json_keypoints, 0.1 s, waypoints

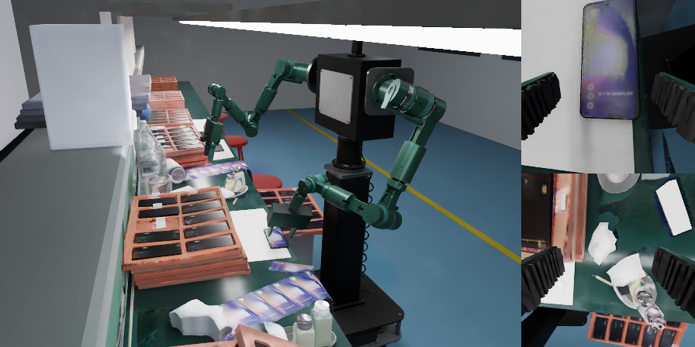R 433 -440 246, 23 3 -97, -2 -100 -3, 80. L 270 55 54, 7 -53 -85, -97 17 -19, 80. Camera 840 1415 841, -32 -88 -34, -94 34 0
{"right": {"points": [405.9, -443.7, 362.6, 433.9, -390.3, 247.4, 432.3, -490.2, 244.1]}, "left": {"points": [261.4, 117.8, 156.1, 221.8, 63.0, 45.0, 318.7, 46.4, 63.7]}}

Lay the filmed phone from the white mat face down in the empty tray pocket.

{"right": {"points": [406.3, -443.8, 362.9, 434.4, -390.3, 247.8, 432.7, -490.3, 244.4]}, "left": {"points": [265.2, 118.5, 150.7, 224.1, 64.5, 39.9, 321.2, 47.8, 57.1]}}
